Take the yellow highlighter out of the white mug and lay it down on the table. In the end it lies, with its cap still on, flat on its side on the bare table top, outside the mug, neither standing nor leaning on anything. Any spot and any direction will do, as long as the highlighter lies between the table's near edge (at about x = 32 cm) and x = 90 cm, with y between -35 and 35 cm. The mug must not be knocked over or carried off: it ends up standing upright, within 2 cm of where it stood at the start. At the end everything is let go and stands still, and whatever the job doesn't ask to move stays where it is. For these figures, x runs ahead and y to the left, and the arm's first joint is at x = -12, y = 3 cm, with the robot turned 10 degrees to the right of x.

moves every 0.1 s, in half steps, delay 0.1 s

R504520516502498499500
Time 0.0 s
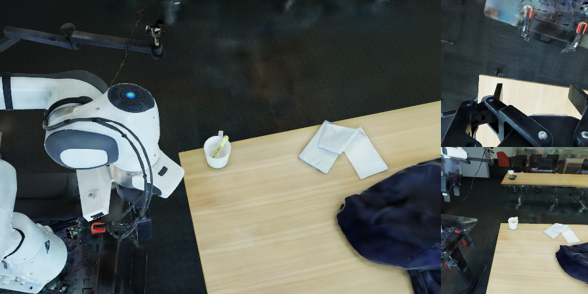C559 R456714329489597478468518593090e345633330

R507538533505496495500
R515558552506494493500
R517570565508494492500
R520574572509494490500
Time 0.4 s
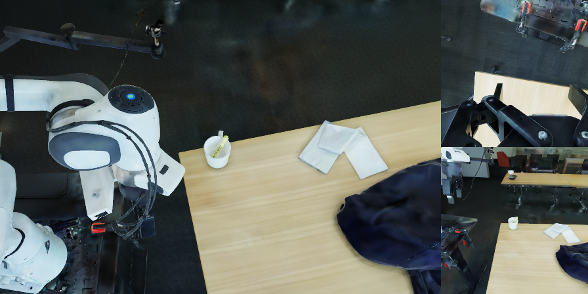C559 R457721334492598480465516592090e346633329

R514556554508498492500
R516554554508498492500
R519554557508498492500
R523562568509496490500
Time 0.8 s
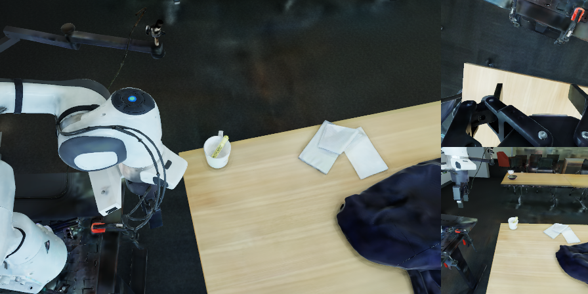C559 R459729342496599483462514591090e348632329

R518550555506498493500
R518552557508498494500
R522552562508498492500
R526560571511496491500
